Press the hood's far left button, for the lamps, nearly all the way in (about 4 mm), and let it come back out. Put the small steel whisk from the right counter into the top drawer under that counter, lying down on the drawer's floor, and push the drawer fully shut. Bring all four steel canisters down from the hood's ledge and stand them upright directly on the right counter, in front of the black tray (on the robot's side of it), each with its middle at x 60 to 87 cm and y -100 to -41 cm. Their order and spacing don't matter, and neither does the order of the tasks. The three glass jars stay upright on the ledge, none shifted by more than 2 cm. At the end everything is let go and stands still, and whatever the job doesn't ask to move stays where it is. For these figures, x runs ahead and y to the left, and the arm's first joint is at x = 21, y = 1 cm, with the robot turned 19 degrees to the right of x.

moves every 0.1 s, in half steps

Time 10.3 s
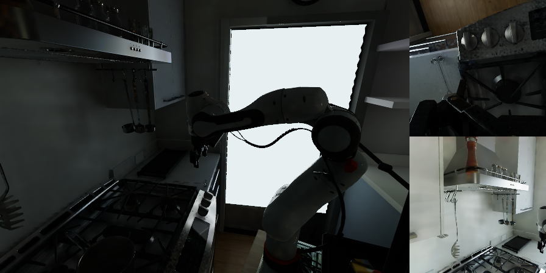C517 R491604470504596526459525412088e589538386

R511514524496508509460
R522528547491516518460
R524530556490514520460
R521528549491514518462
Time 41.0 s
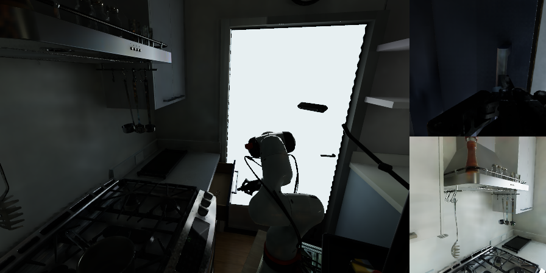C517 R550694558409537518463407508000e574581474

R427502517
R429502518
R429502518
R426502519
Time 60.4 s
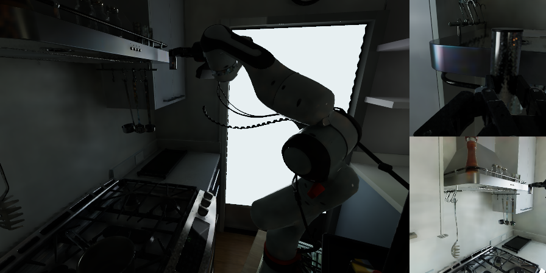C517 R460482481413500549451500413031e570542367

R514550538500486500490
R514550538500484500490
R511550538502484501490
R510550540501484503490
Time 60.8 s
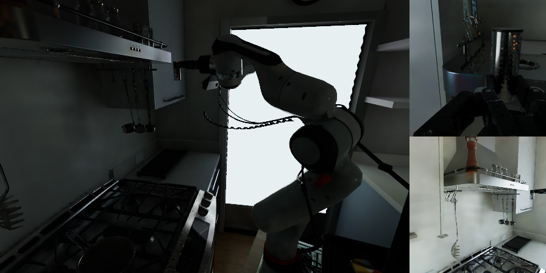C517 R463493489408500540460500408031e575540372

R511550538501484503490
R514548538502484501490
R514548540502486501490
R510548540500486500490
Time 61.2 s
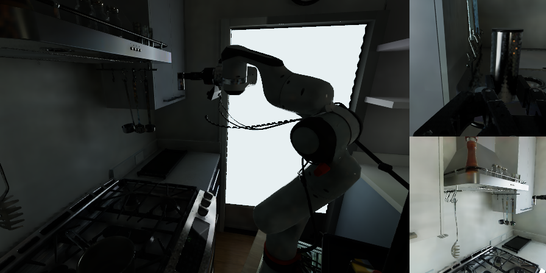C517 R466505498405500531469500405031e578538378

R510548540500484500490
R513546539502484501490
R514548540501488503490
R513548539501492503490
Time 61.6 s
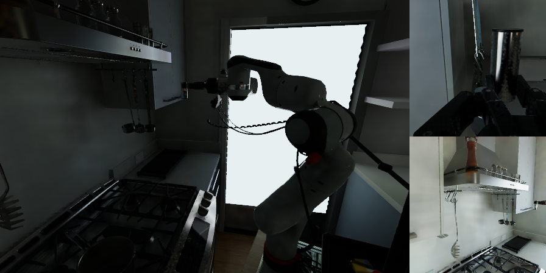C517 R469516507403500522478500403031e578536385

R511548538502494501490
R512548541
R512548541
R512546541
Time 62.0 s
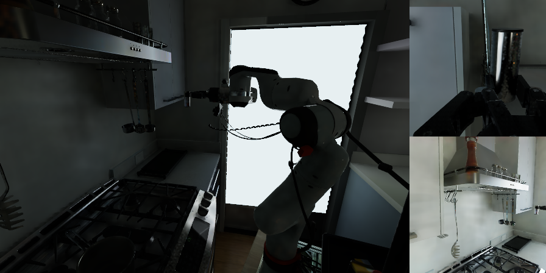C517 R471527515402501521479500402031e576535391

R513546539
R513548542
R512548541
R512546544
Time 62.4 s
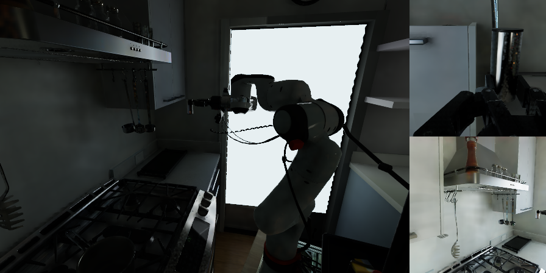C517 R474539524402501521479500402031e574535397

R512546544
R512548544
R512546544
R515546543
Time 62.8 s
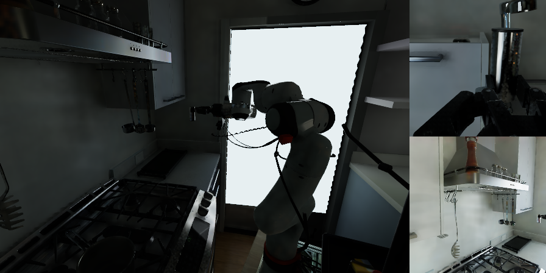C517 R477550533402501521479500402031e570534405

R513544542
R512546544
R511546545
R514546545
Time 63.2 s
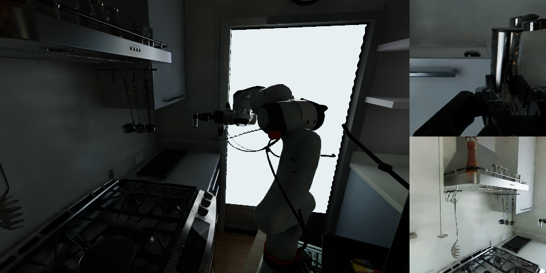C517 R479561542402501521479500402031e567535413

R514546545
R514546545
R512546544
R512548544
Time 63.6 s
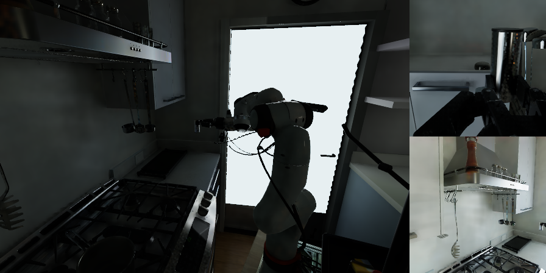C517 R482573550402501521479500402031e562538423

R514546545
R514546545
R513546546
R513546546
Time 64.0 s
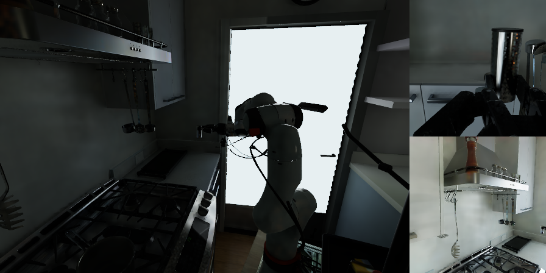C517 R485584559402501521479500402031e559542433

R513546546
R514546545
R514546545
R514546545
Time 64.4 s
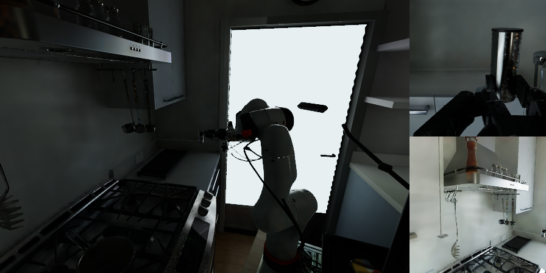C517 R488595568402501521479500402031e555548444

R513548546
R513548546
R511546545
R514546545
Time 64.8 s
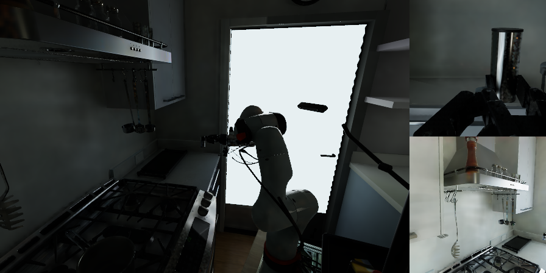C517 R490607577402501521479500402031e554556454

R513546546
R514546545
R511548545
R513548546
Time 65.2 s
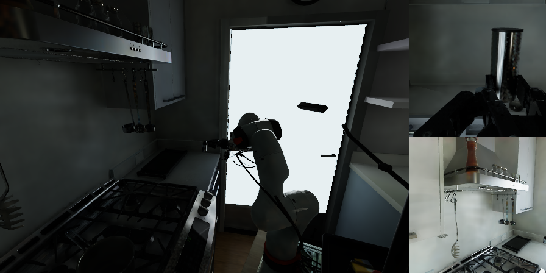C517 R493618585402501521479500402031e553566463

R513546546
R514546545
R512548544
R512548544
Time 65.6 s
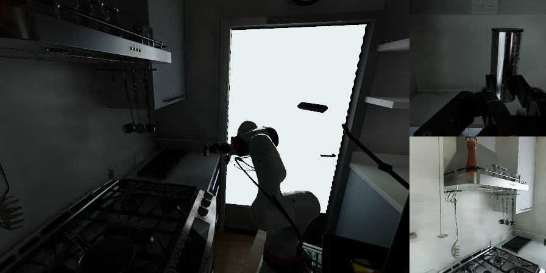C517 R496630594402501521479500402031e555578471

R510552540
R509554534
R508556529
R506558523
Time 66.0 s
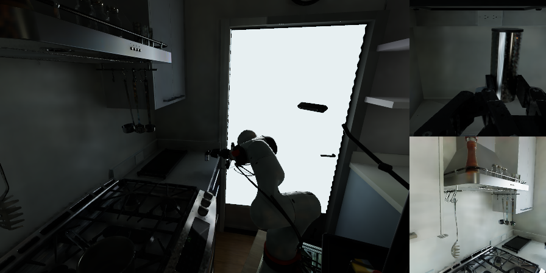C517 R497643600402501521479500402031e556591477

R506554516
R502546511
R502534508
R501512506
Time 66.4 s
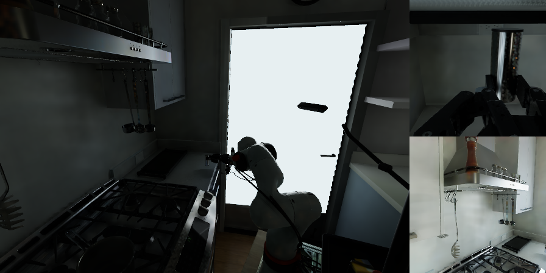C517 R498653602402500520480500402031e558600480

R502510504
R502512504
R501520503
R501516503
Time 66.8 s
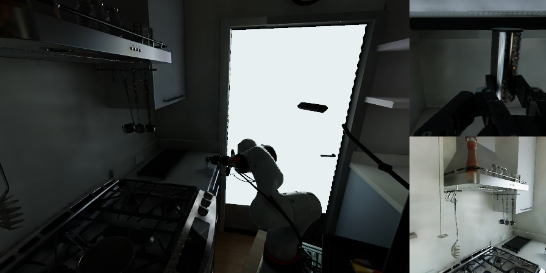C517 R498657602402501520480500402031e558603481

R501508503
R502502504
R503506502
R503508502
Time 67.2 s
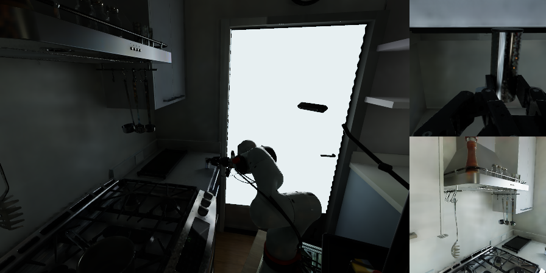C517 R498659602402501520480500402031e559604481

R502508501
hold
hold
hold
hold
